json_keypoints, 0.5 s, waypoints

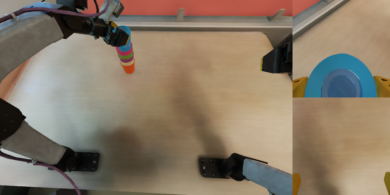R 274 -354 304, 45 0 -89, -2 -100 -1, 93. L 487 128 238, 56 -60 -57, -74 -68 -2, 71. Camera 55 5 559, 41 3 -91, 4 -100 -1
{"right": {"points": [219.6, -354.4, 410.6, 274.9, -297.6, 304.3, 273.1, -410.5, 303.0]}, "left": {"points": [419.8, 199.1, 307.0, 453.6, 96.8, 237.2, 520.9, 158.6, 239.0]}}

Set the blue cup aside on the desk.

{"left": {"points": [431.5, 215.3, 387.3, 466.9, 114.4, 317.0, 530.6, 175.7, 316.8]}}
